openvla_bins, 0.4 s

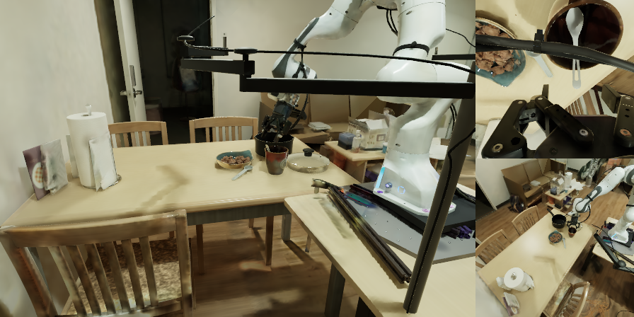R 135 -82 1193, -42 91 2, 59 29 -75, 76. Camera 509, 0 -94 -35

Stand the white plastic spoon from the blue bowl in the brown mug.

134 81 115 128 128 128 255
